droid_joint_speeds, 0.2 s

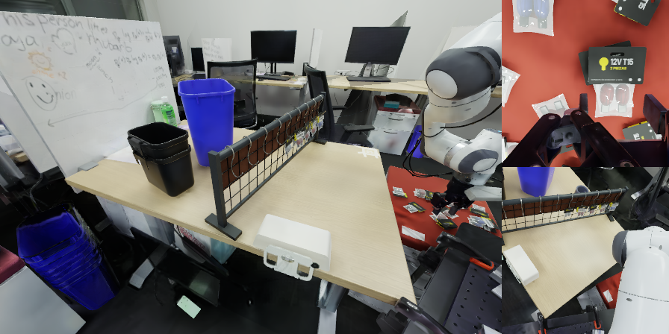R joints -14 69 -39 -115 87 143 -78, 218 -449 -138, 0 0 -100, 64 77 0, 58. Camera 229 513 460, 67 -51 -54, -61 -79 -1

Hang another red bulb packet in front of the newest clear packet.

[-0.03, 0.08, 0.04, 0.07, 0.03, 0.02, 0.00, 0.34]
